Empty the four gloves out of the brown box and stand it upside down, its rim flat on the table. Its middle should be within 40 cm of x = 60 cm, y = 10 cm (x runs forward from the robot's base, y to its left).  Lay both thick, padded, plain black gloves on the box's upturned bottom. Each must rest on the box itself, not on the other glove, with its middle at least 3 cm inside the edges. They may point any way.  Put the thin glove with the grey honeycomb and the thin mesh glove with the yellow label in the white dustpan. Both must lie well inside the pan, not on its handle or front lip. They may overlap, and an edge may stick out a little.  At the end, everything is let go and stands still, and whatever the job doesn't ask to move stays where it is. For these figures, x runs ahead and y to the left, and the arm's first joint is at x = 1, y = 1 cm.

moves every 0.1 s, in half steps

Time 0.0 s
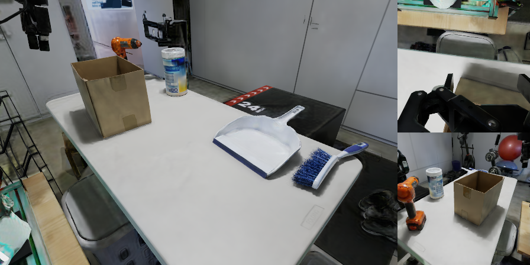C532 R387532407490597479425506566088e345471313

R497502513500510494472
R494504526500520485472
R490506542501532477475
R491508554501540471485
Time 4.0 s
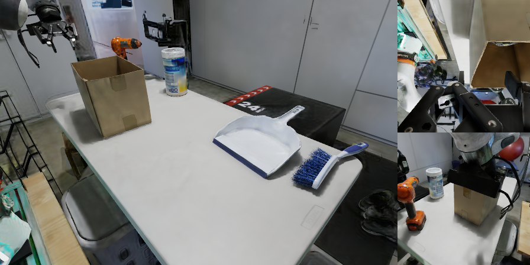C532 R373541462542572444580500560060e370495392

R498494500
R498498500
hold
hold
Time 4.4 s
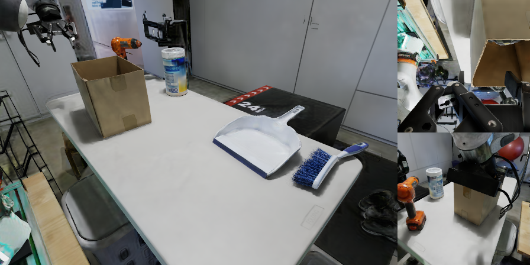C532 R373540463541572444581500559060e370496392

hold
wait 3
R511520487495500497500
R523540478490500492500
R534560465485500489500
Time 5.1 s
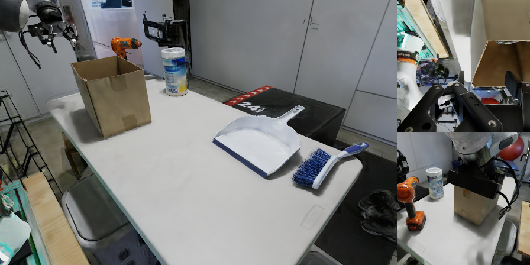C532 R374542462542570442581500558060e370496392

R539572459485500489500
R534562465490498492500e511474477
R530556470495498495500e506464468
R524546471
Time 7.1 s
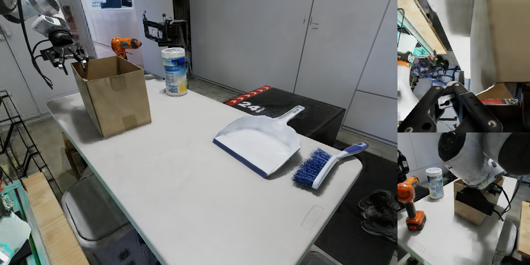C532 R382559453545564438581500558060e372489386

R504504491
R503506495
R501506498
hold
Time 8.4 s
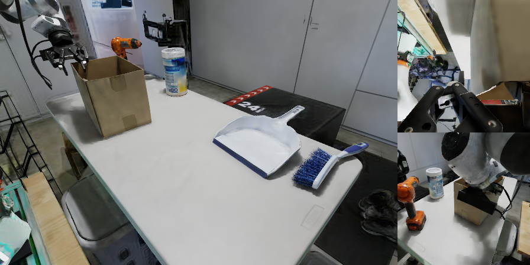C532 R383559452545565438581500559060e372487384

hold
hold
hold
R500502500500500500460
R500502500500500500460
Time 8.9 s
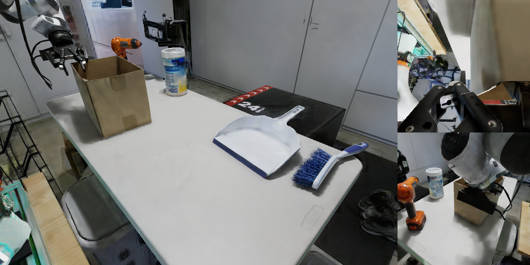C532 R383559452545565438581500559051e372487384

R500500500500500500460
R500500500500500500460
R500500500500500498464
R500500500500500498475
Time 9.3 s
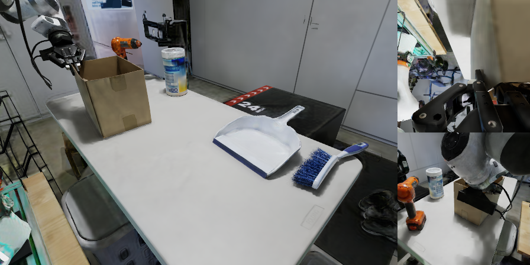C532 R383559452545565438581500559010e372488384

R502500500500500498485
hold
hold
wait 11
R503484497502500501496
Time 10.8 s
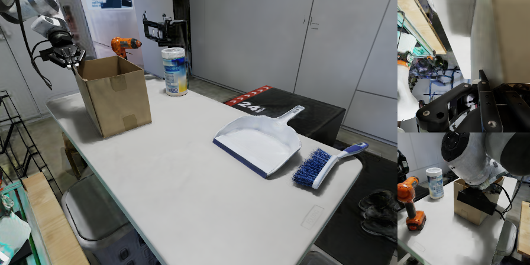C532 R383559452545564438581500559005e372488384

R505470497505500505496
R508444490515500511496
R510418483523500517496
R510398475533496527496
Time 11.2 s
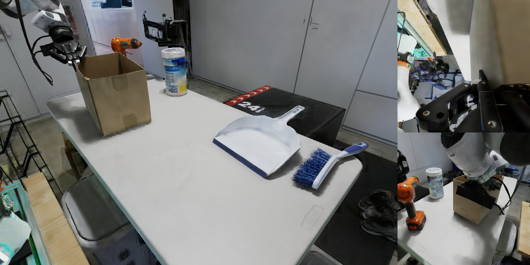C532 R385554452542568440582499557005e373485381

R510388467541494533496
R512398458546490534496
R514410449548488534496
R521434443548486534496
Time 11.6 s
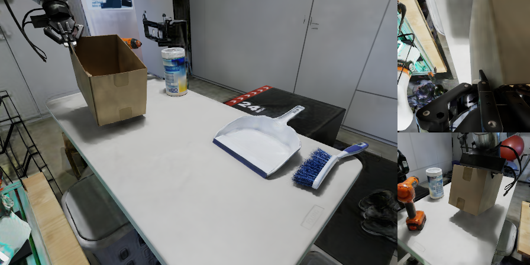C532 R387539450530585457581501558005e371474364

R528452439548486534496
R541472432548486534496
R552482427548488534496
R560494419548488534496
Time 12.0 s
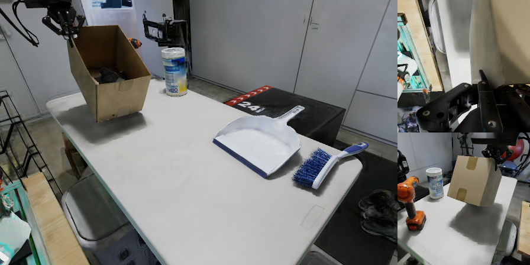C532 R393534444516595475578503562005e365468344

R564500416549488533496
R549504430541490525496e450498364
R547508433541492523496e457504377
R542514436541492523496
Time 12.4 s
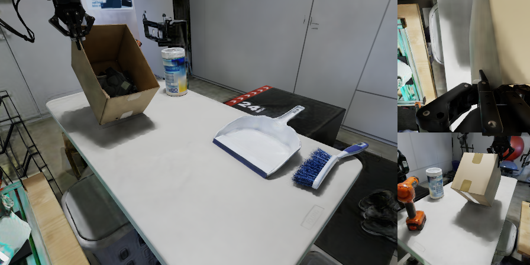C532 R404535433504599490576504565005e360467328

R539516441541492525496
R545522439542492527496
R547532439542494529496
R545538441542494527496
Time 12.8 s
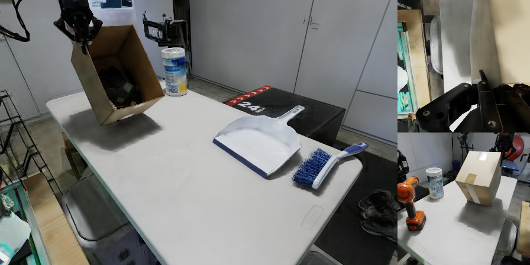C532 R412537423492600504574504567005e357468318

R548544443542496529496
R548550445542498529496
R544552452540500527496
R546556453539500525496
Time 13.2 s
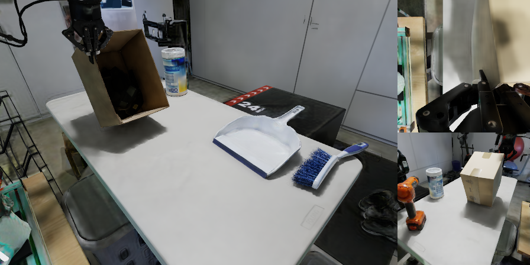C532 R420541413478596517573504568005e357469310

R547560455541500525496
R534550471536500520496
R533550473534502520496
R529550476534502520496
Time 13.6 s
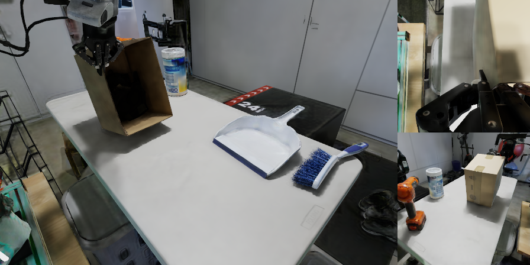C532 R427547405468590529573503568005e358470308

R521540486529502516496
R522540488527502516496
R519538493524502515496
R516532498521502511496
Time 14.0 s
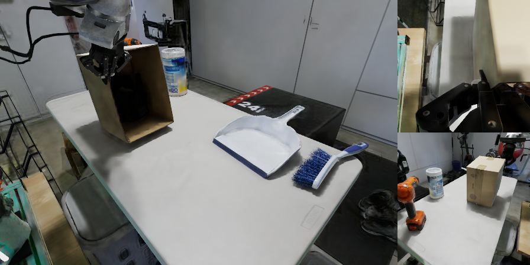C532 R431552401462585537573503569005e361469308

R511530501519502510496
R507528504516502508496
R503528505516502506496
R501528506516502506496
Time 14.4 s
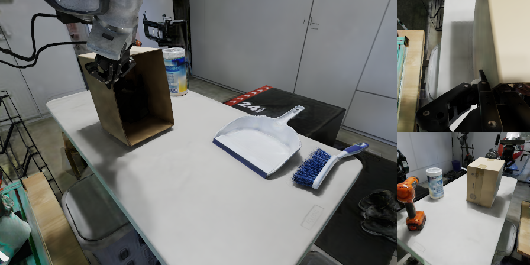C532 R433554399459582540573503569005e363469309

R501528506516502506496
R501528506516502506496
R498524509514502505496
R498524509514502505496
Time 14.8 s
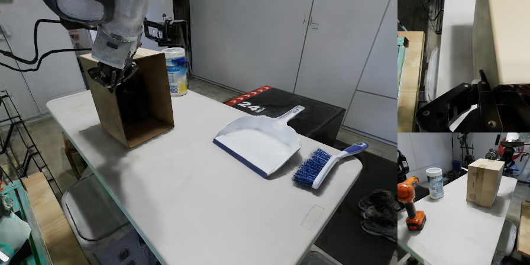C532 R434556398457580542573503569005e365469310

R498526509514502505496
R496522509514502505496
R496520509513502503496
R495516512511502501496
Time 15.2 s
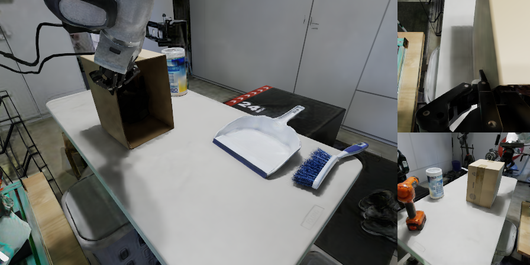C532 R435558397456579543573503569005e365468311

R493514512511502501496e497500505
R493514512511502501496
R493514512511502501496
R493514512509502502496
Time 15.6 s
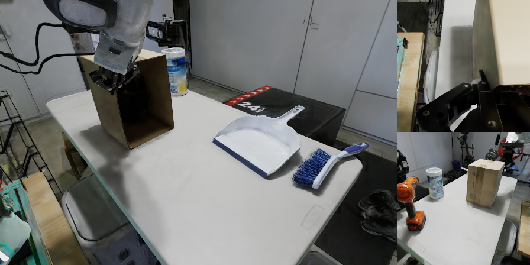C532 R435558398456579544573502569005e365468311

R493514512509502502496
R493514512509502502496
R504512499516502508496
R515508486524502515496
R528508470532504523496
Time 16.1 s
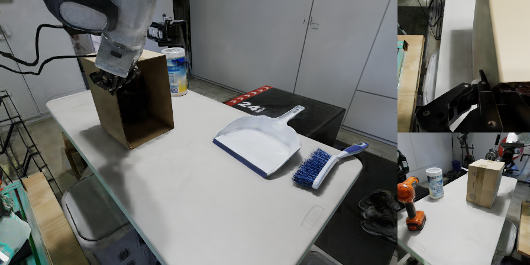C532 R435558397455577546572502569005e366468311

R542506454536504528496
R556510443539502534496
R563514439542502535496
R569520439542502535496
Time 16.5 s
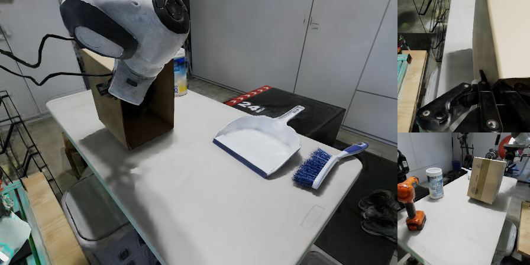C532 R441557388444557559573501568005e376468319

R572526443542502535496
R575532446539500534496
R578540448541500533496
R579546452539500532496
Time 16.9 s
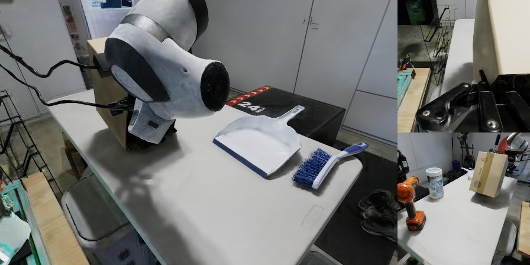C532 R448560379435533568573502568005e395472337

R579552452538502530496
R579562452533502525496
R579570452530502521496
R562560468522502513496
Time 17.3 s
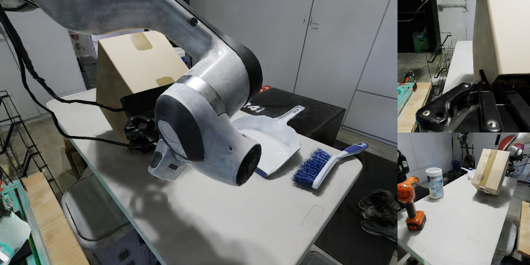C532 R455565371431510572573503569005e417487348

R559564471516502508496
R555564474516502506496
R550564479513502503496
R547564480513504503496
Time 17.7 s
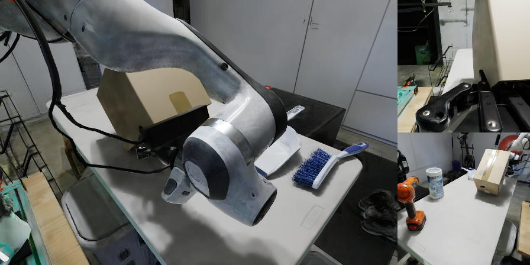C532 R460572366431500572572504569005e429498348

R533550494510504498496
R520536505507504496496
R505520521504504493496
R496508532502504491496
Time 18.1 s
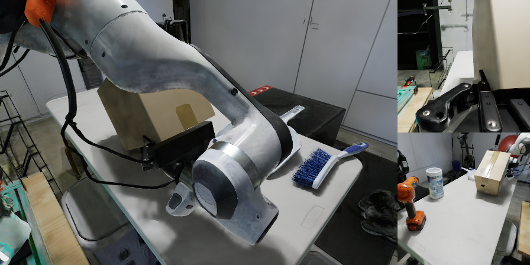C532 R462577365430495572572504570005e433504347

R485502541501504489496
R475502549501506489496
R461500559501508489496
R453498567501510489496
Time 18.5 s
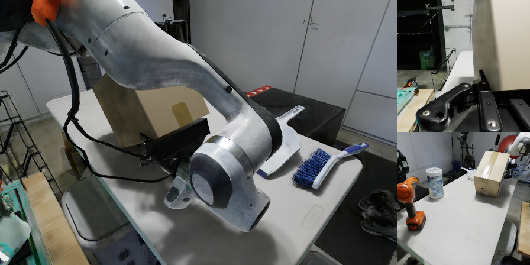C532 R458578371428495569569505572005e431503351

R443494576501512487496
R438492581501514487496
R452488565501514489496
R450488566501514489496
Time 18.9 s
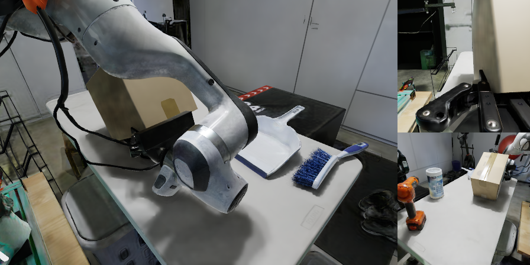C532 R449578380427496569568504573005e426498355

R449486568501514489496
R452486565502516491496
R444486574502514491496
R440486581502514491496
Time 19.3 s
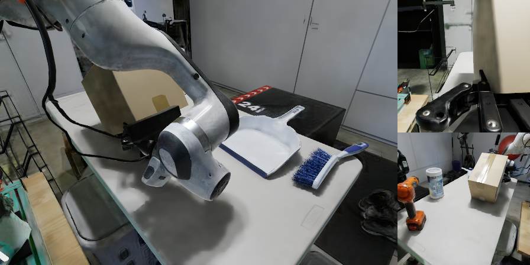C532 R442579388428496569569503573005e420493357

R438484583500514494496
R435482586500514494496
R435482586500514494496
R434482584499516494496
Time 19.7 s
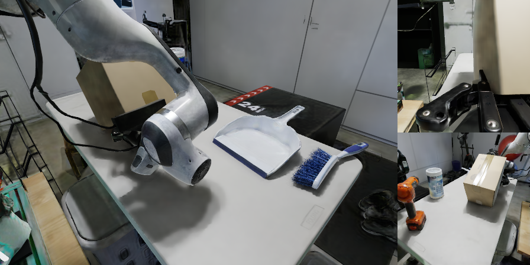C532 R432579399427497569569501573005e414488359

R454482563499516496496e442444465
R453480561499516496496
R452480564499516496496
R446480573499516496496
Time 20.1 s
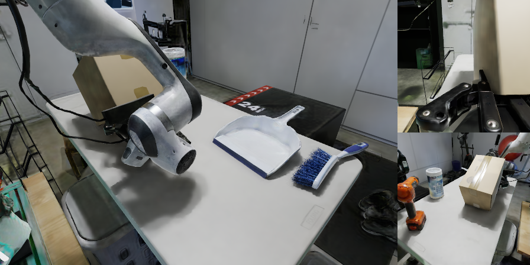C532 R424579407428497569569501572005e408484358

R438480581499514496496
R433482585500512498496
R434482582500512498496
R435484580498512499496
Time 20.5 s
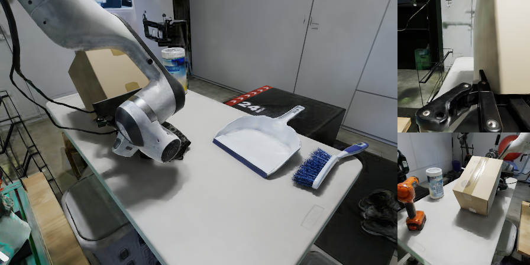C532 R414579419428497569569500572005e402481359

R437484578497514497496
R445482569497514497496
R443482570497514497496
R443482570498514499496
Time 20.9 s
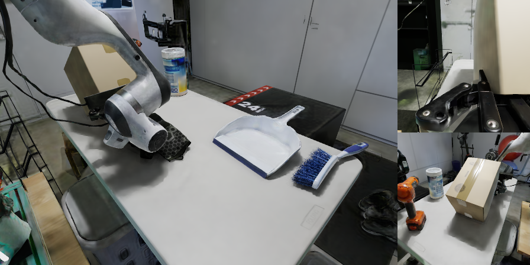C532 R404579429428497569569500572005e397479360

R451484562498514499496
R448486563498514499496
R448486564498514499496
R460486553498512499496
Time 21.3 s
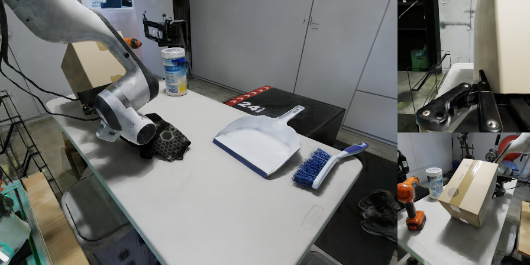C532 R395578439428497570570500572005e393477361

R456486556498512499496
R455486559496512499496
R468486547496514499496
R467486543496512499496
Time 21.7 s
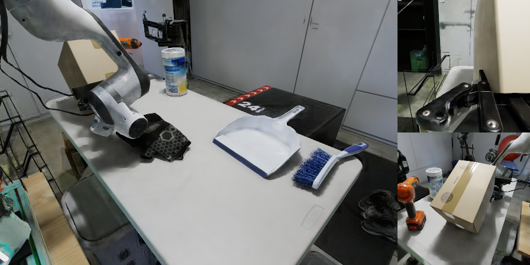C532 R388578447428496569569500572005e390477362

R472488538496512499496
R476488537496512499496
R483488529496512499496
R488488526495512497496
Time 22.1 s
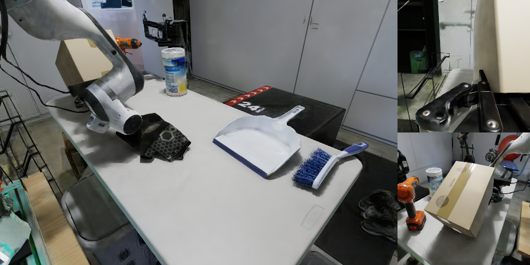C532 R383578451428496569569500572005e388477363

R491488523495512497496
R495488520495512497496
R495488520496512499496
R496490517496512499496
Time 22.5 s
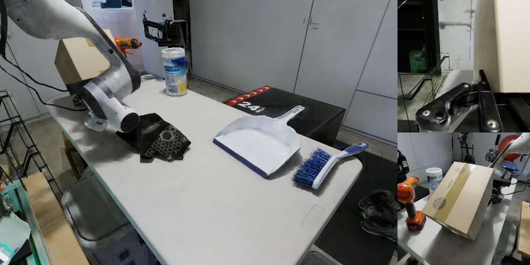C532 R380578454428496570570500572005e387477364

R496490517496512499496
R496490517496512499496
R501490514495512497496
R505490511495512497496
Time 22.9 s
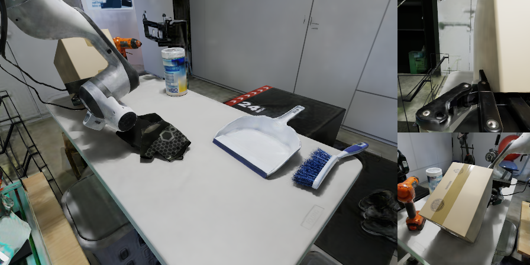C532 R378578456428496570570500572005e386477364

R510490506495512497496
R512490505496512499496
R512490505496512499496
R512490505496512499496
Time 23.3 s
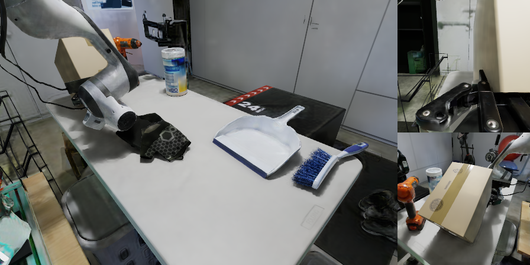C532 R379578457429497571571500571005e386476364

R509492502498510499496
R505492497498506499496
R503494495
R501496496
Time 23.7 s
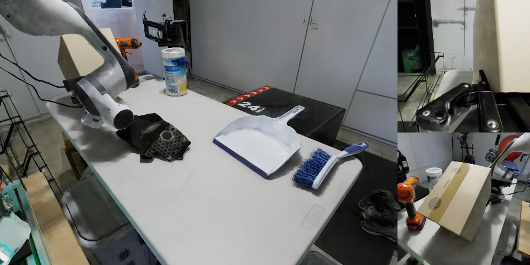C532 R380577457432499573573500568005e385475361

hold
hold
hold
hold
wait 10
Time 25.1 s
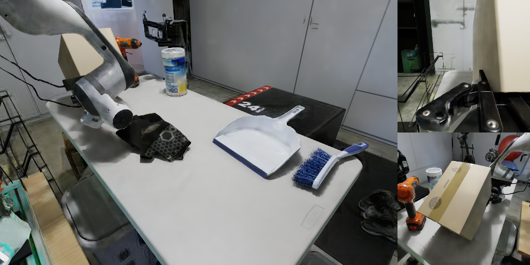C532 R380576456432498574574501568005e385475360

hold
hold
hold
hold
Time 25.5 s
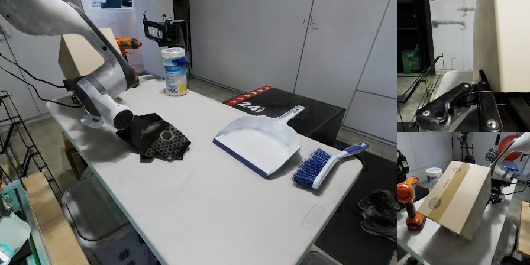C532 R380576457432498573573501568005e385475361

hold
hold
hold
R498500499500500500540
R498500499500500500540
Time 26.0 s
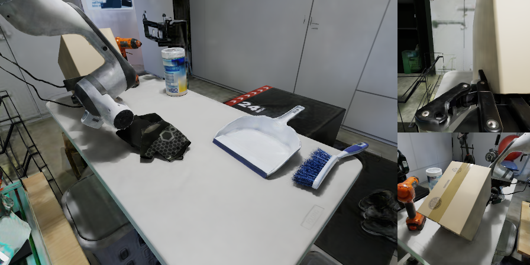C532 R380576457432498573573501568012e385475361

R498500499500500500540
R500502498500500500540
R500502498500500500540
R501502498500500500540
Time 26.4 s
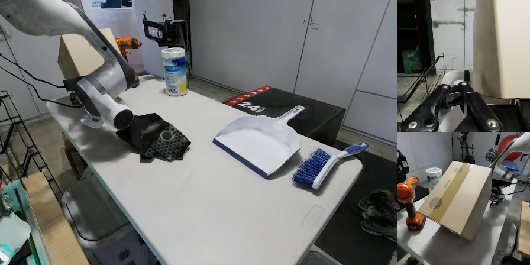C532 R380576457432498573573501568051e385475361

R501500498500500500540
R501500498500500500533
R502500500500500500523
R502500500500500500513
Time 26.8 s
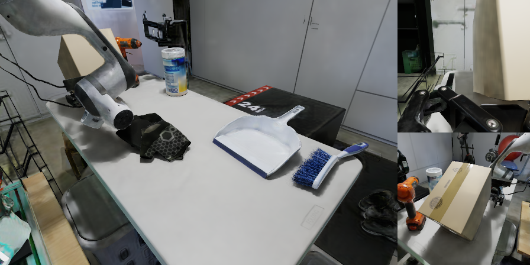C532 R380577457432498573573501568087e385475361

hold
hold
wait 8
R505510495495500495500
R509520487489500490500
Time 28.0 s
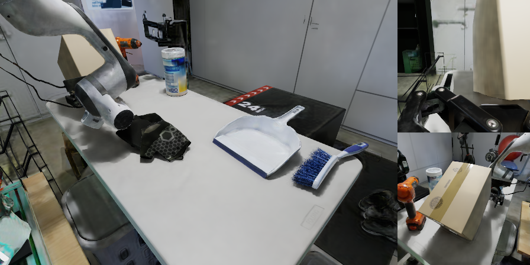C532 R380577456431499573573501569089e385475361

R519540479481500480500
R528554472473502474500
R535564467468502469500
R538568464465504467500
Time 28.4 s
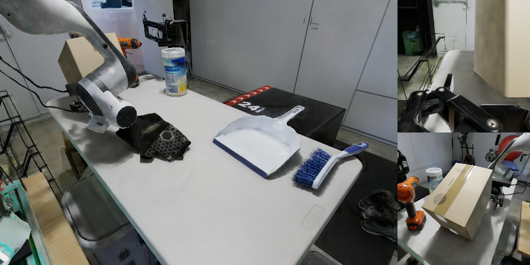C532 R384587452431515571572499569089e385475360

R533556467468504473500
R532558463467504473500
R531562459464504472500
R524550465469506477500
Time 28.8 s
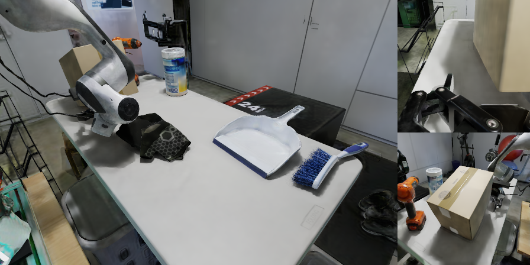C532 R390597447435535568572498570089e384474358

R522544466467506475500
R522542464464506472500
R535534450462506470500
R541522442466506471500
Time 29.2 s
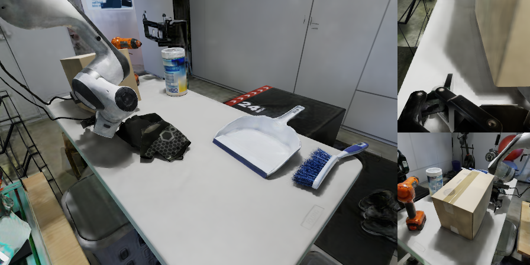C532 R395606441441554560571499570089e383473356

R534506452474506480500
R534494454482508484500
R529490458484508487500
R527490458484508487500
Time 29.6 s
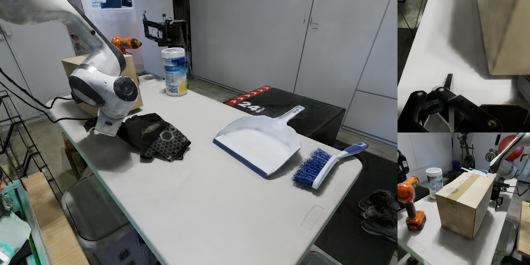C532 R401607435446564555571500570089e382471352

R524488463487508489500
R516488473490508492500
R513488476492508494500
R511488477492508494500
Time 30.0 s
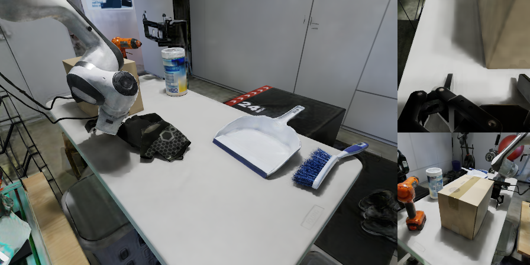C532 R404607432448568552571500570089e381470349

R513490476490508492500
R513488478490508492500
R511486479492508492500
R512486481492508494500
